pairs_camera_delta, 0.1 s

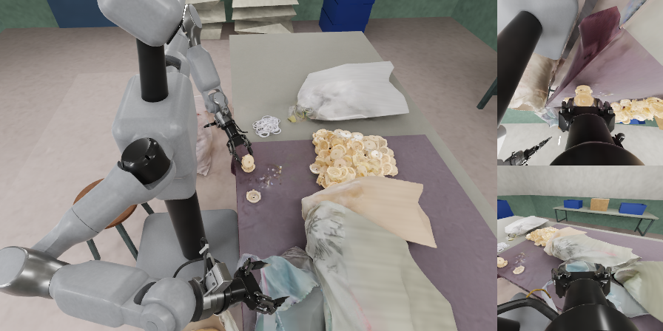R 72 285 737, 74 10 66, 46 65 -61, 88. L -6 -19 1302, 47 88 -8, 83 -41 38, 59. Camera 991, 0 -67 -74

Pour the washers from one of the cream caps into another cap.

L: position x=+0 y=-5 z=-4 rotation rx=-4.1 ry=-7.5 rz=+0.6 grip=-10
